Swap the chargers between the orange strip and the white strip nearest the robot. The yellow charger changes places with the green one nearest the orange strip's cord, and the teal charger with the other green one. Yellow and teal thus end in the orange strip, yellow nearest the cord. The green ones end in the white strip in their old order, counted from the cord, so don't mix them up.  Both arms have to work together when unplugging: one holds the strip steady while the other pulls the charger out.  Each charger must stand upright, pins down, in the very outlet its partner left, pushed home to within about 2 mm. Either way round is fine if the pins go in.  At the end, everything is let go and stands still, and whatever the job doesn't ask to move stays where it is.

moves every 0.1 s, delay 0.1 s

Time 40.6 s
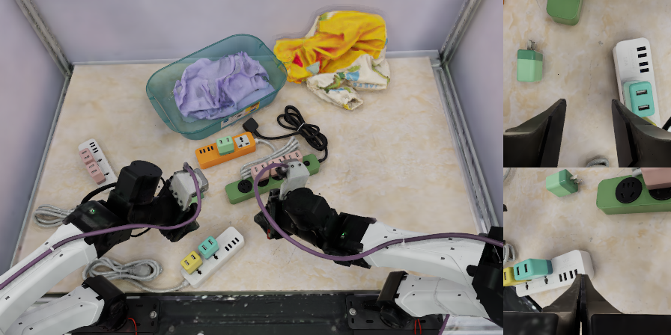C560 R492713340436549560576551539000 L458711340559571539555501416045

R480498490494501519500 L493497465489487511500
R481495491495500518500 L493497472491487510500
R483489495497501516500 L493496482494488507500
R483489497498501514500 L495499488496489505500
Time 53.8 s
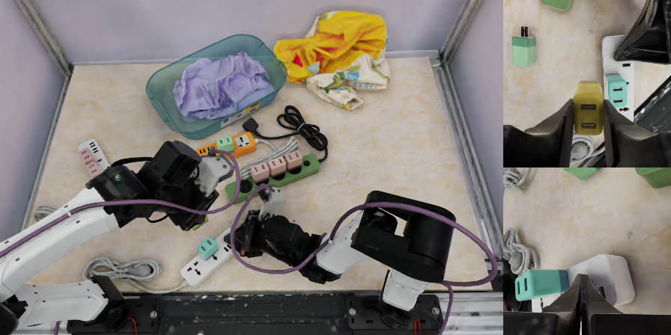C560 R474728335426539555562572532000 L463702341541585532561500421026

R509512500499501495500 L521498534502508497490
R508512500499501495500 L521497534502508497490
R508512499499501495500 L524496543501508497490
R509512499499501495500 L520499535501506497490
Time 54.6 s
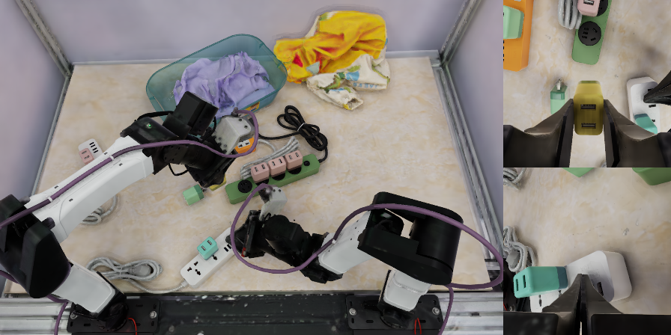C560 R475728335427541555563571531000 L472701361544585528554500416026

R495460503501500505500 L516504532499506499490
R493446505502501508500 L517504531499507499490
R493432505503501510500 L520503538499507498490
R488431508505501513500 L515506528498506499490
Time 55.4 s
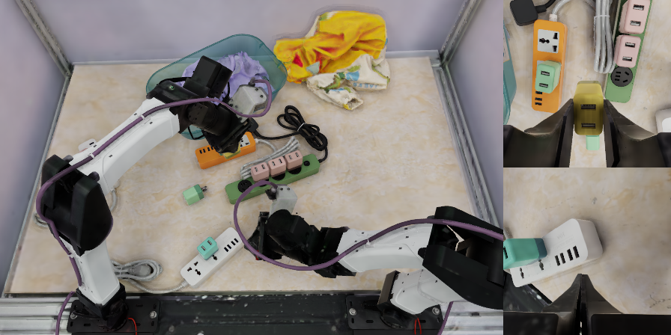C560 R485728330437560550577558527000 L480702382547584527547501412027

R469430519512500524500 L508505508497503499490
R464428519512501526500 L502510498496502500490
R462429518512501527500 L502507495496502500490
R461429518511501528500 L502506496497502499490
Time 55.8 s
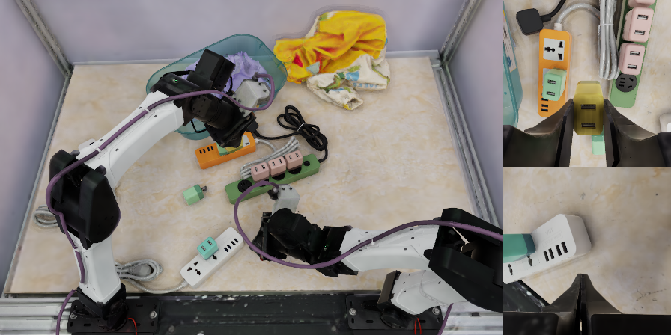C560 R489729330440563549579554527000 L482701385548584526546501411027

R460427519512501528500 L502506496497501499490
R462430518511501528500 L502506497
R474438517512500521500 L507507512498502500490
R490452515512499513500 L511508526498504501490
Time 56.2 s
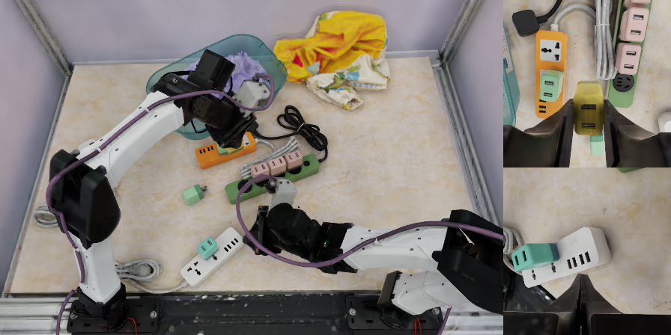C560 R485722332436558551576558529000 L482702384549584524545500410027

R496465512510499508500 L510506527499504501490
R509474513510498503500 L510506531500505501490
R517479513510497499500 L509505528499507501490
R525480514511496496500 L514502536500509500490
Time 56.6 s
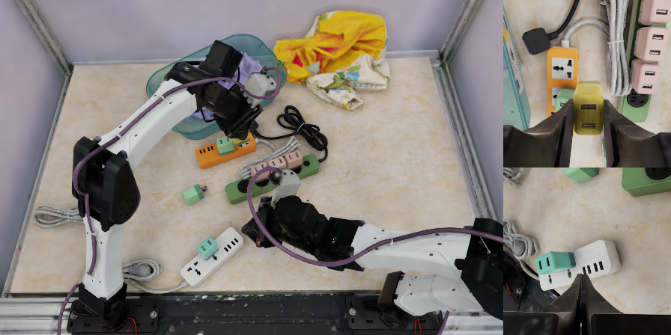C560 R486713335433551554573560534000 L487705394549585521541499409027

R518482510510496498500 L510504527499508500490
R520484509510495496500 L502512512499505501490
R525486510510494494500 L498516500500503500490
R528485512511495494500 L500512499502502499490
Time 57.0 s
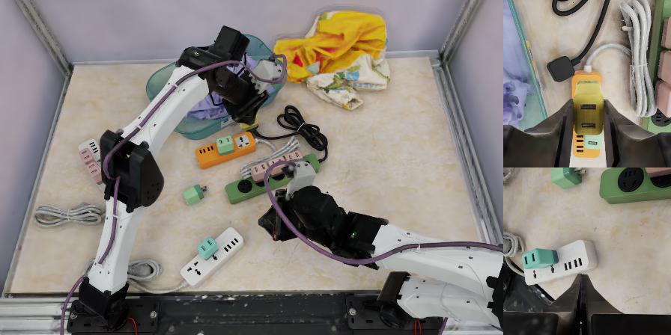C560 R496710337436553556576552538000 L490709404551584519536499407027

R528480513512495495500 L500508500504502498490
R523481511512494495500 L501494503507501496490
R519484510511493495500 L500490503507501496490
R515486510510494495500 L499486503507500496490
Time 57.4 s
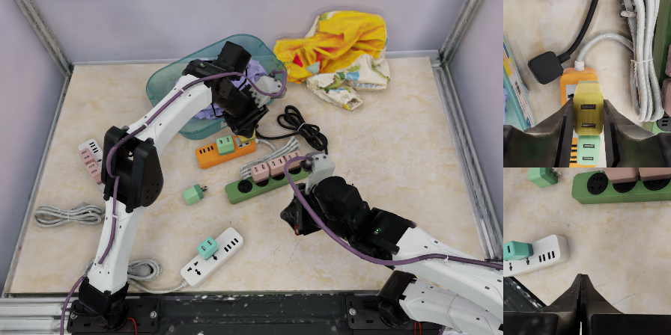C560 R507707340440555559580542542000 L489719402548587514534496406027

R506487508509494498500 L500480505508500495490
R503486508509494499500 L499482502506500496490
R501486509510495499500 L498483501505500497490
R501484511510496500500 L497485500504500498490
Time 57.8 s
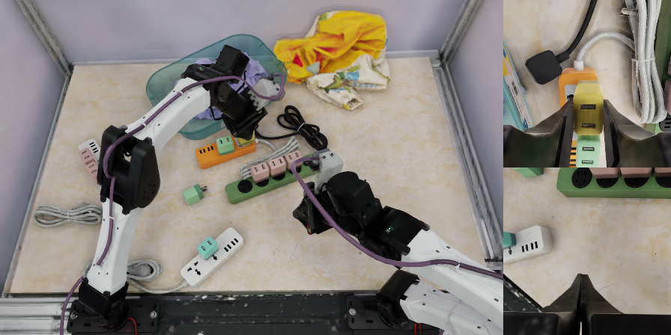C560 R513707340443558558582535546000 L489720402549586515534496406027

R499483512511496501500 L496486499504500498490
R499482513511496501500 L495487498503500499490
R499483513511497501500 L495489497503499499490
R498482513511497501500 L494490497
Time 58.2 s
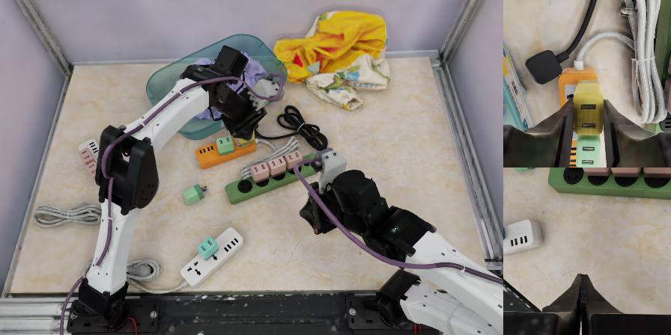C560 R517707340444559559582529549000 L488720402550585515534496406027

R495483513510497503500 L494490497
R493483513509498504500 L495490497
R491484512508498505500 L495490497
R490484512507498505500 L495490497
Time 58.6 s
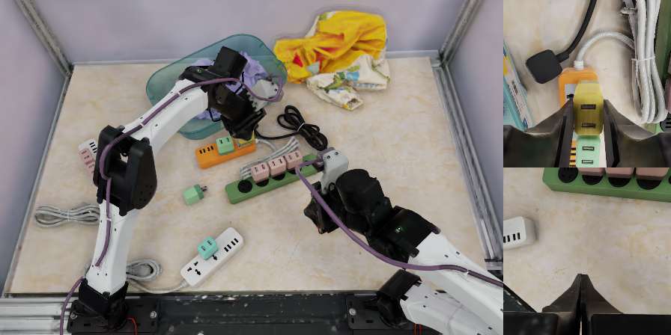C560 R519707341445559559582525551000 L488720402550585515534497406027

R489483512507499506500 L495490497
R489483512507499506500 L495490497
R489484512507499506500 L495490498
R490485511507500506500 L497491500
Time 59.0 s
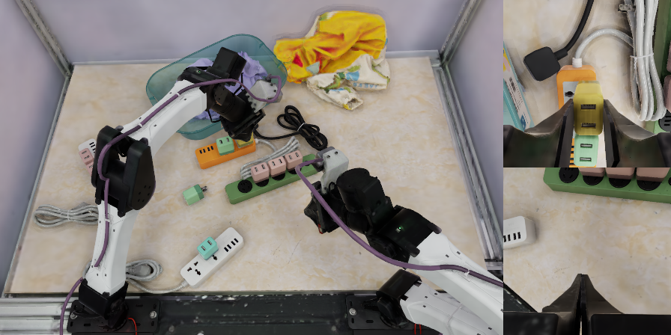C560 R519706341445559559582525552000 L488720401550585515534497406027

R491485511507500506500 L499491502
R492487510506500505500 L499494501
R494490507505500504500 L500497501
R496494505503500503500
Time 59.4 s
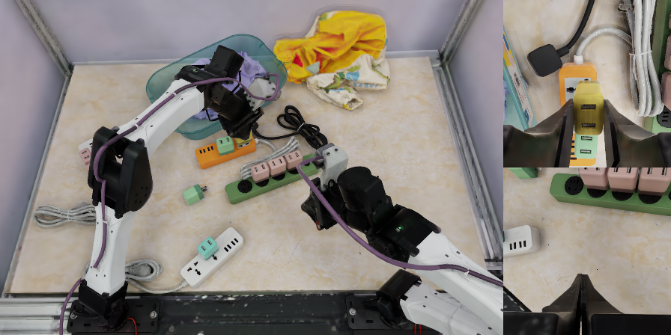C560 R517703343442554561580525554000 L487717401551584517534498406027

R498496502
hold
R501502499
R501503499
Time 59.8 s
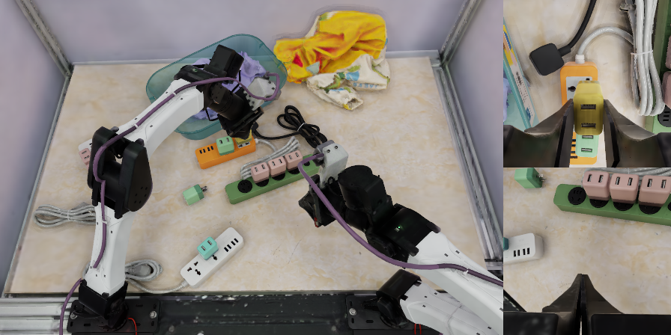C560 R516701344441551562580526554000 L487717401550585517535499406027

R501503499
R501503499
R501503499
R501503499
R501503499
R501503499
R501503499
R501503499 L500504500
R501503499 L499507500
R501502499 L499509500
R501503499 L500511500
R501502499 L501509502
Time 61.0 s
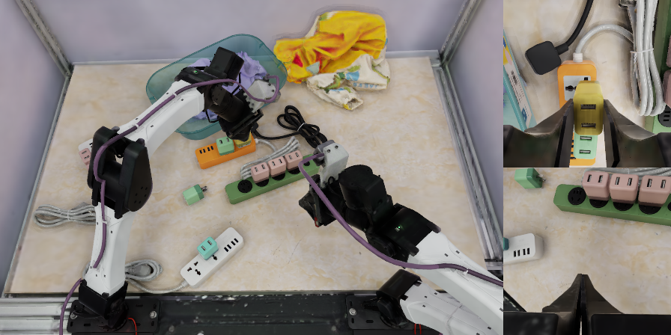C560 R516701344441551562580526554000 L486719400550585517535498406027

R501502499 L502508504
R501502499 L502506504
R501502499 L502506503
R501502499 L501506502
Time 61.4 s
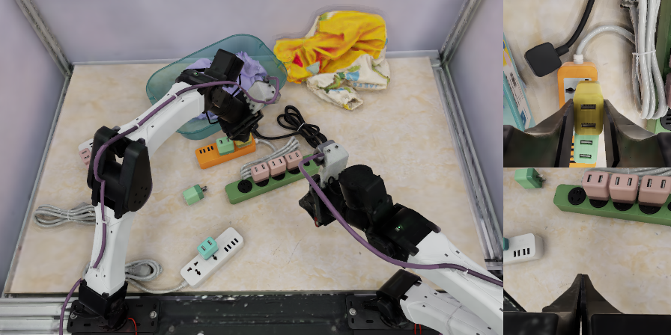C560 R516701344441551562580526554000 L486720400550585517535498406027

R500502499 L501506501
R500502499 L501506501
R500502499 L501506501
L500505501
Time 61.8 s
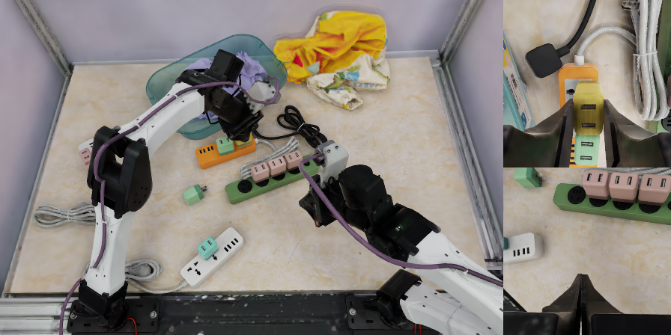C560 R516702344441552562580526554000 L487720401550585518535499406027

L500504500
L500504500
L500504500
L500503500
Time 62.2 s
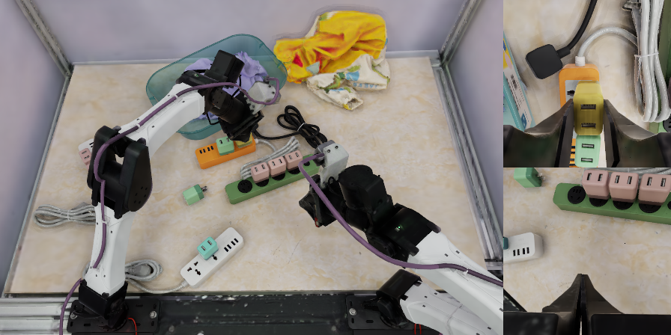C560 R516702344441552562580526554000 L487721401550584518535499406027

L500503500
L500503500
L500503500
L500502500
L500503499
L500502499
L500502499
L500502499
L500502499
L500502500
L496516495496500503490
L493530491493499506490
L492531490493499506490
L487538484489499509490
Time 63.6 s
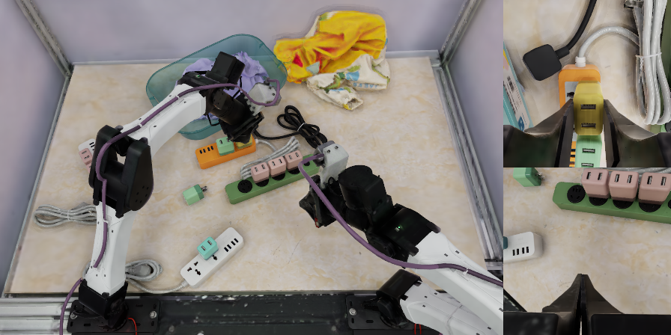C560 R516702344441552562580526554000 L487722401550585517535498406027

L483549479486499512490
L480554475484499513490
L478558472482499515490
L478553472483499514490
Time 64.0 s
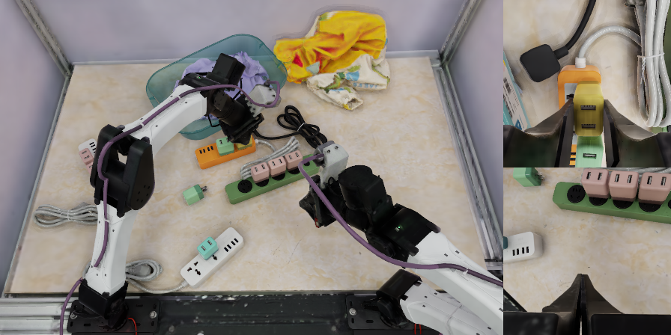C560 R516702344441552562580526554000 L487724401550585516535498406026

L479553473483499514490
L485538481488499510490
L491524489494499506490
L496510495498500502490
L500496500503500499490
L500497500
L500498500
L500498500
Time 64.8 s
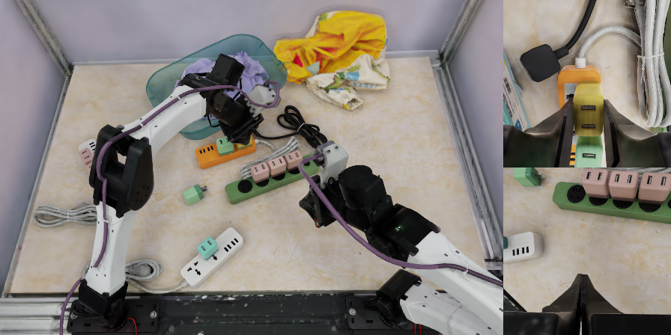C560 R516702344441552562580526554000 L487724401550585517535498406026

L500498500
L500498500
L500498500
L500498500
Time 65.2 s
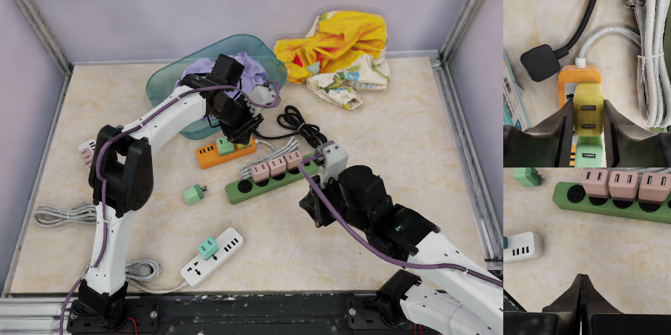C560 R516702344441552562580526554000 L487724401550585517535498406026

hold
L500498501
L499498501
L499498501
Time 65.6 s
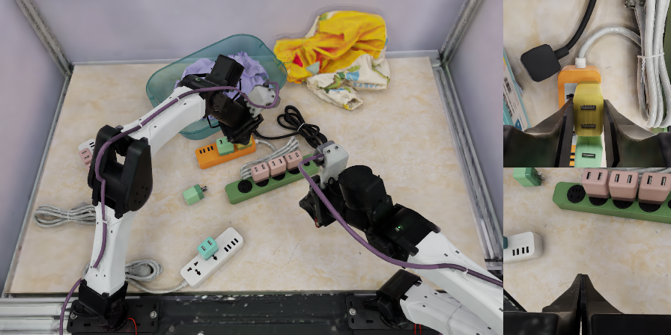C560 R516702344441552562580526554000 L487724401551584518535499406026

L499498501
L499498501
L499498501500500500515
L499498501500500500515
L500498500500500500514
L501498499
L501498499
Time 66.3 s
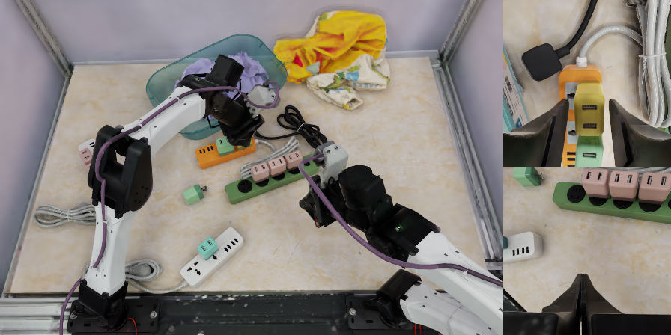C560 R516702344441552562580526554000 L486724401550585518535499406040

L501498500
L501498500
L501478499
L501458499
L500445498501500497500
L499442495502500494500
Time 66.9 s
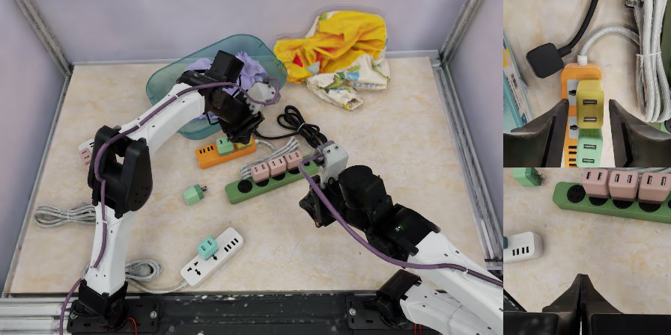C560 R516702344441552562580526554000 L487718402551584519535500406040

L493463479502499488500
L491474468504498482500
L490480460507497477500
L497477465512496472500
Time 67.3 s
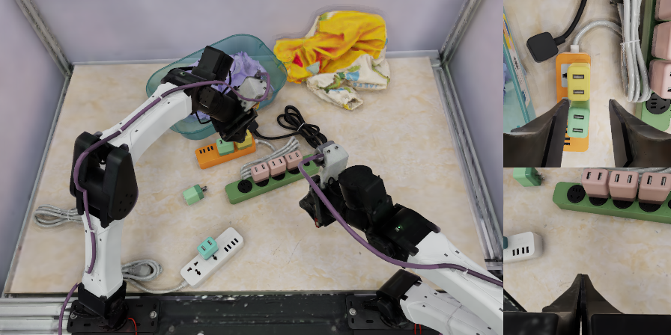C560 R516702344441552562580526554000 L484712397554582519536498407040

L507475480514497474500
L505480483514498475505
L501484484514498476505
L493491476513498476500
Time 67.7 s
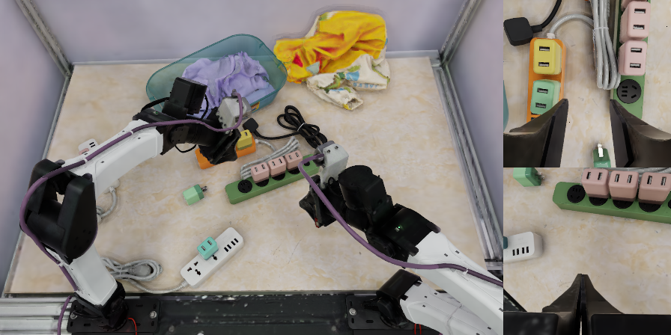C560 R516702344441552562580526554000 L479711383568568528540498409043

L485491477512497477500
L483487483514498477500
L479487487514498478500
L485488492512500482500
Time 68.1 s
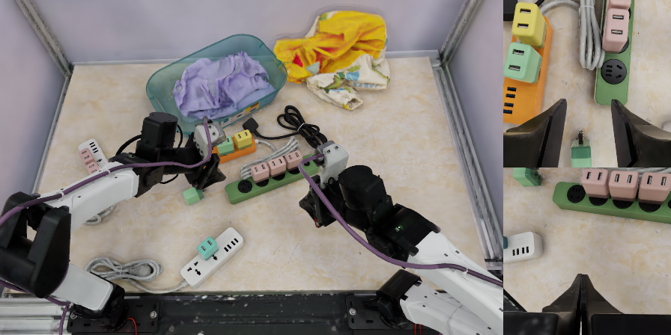C560 R516702344441552562580526554000 L470715372576554537545497411044

L483491494511500484500
L481492496511501485500
L477496493510501486500
L477496493509501487500
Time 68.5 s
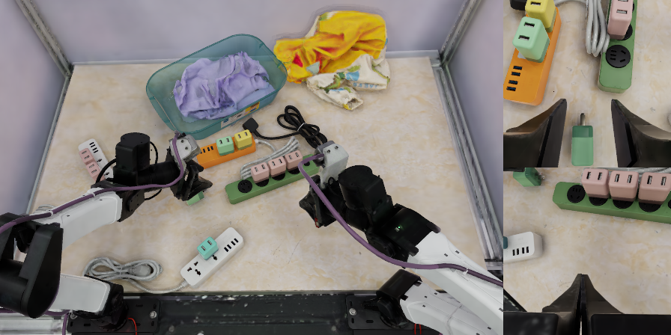C560 R516702344441552562580526554000 L462717370580541543549497413044

L490491496509503489500
L496493497508504491500
L499496497507504492500
L497501496506503493500
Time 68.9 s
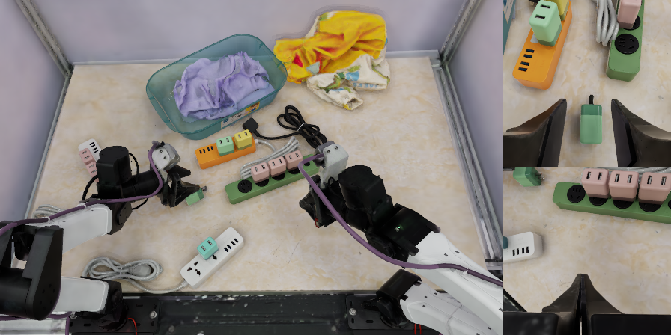C560 R516702344441552562580526554000 L455718368582532547550498414044

L496505496504502494500
L497506496503502495500
L498504497503502495500
L498504497502502495500
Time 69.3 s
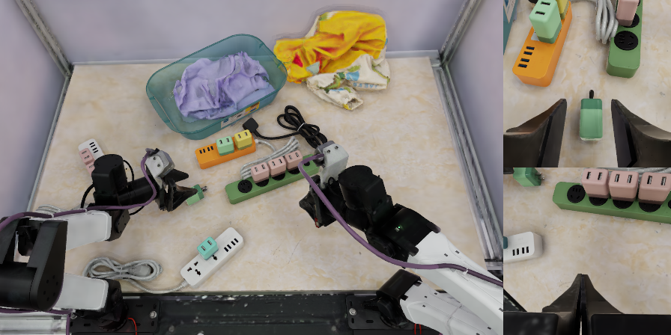C560 R516702344441552562580526554000 L453720367583527548550499414044

L498505497502501495500
L499504497501502496500
L500501497501502497500
L501499498501502498500
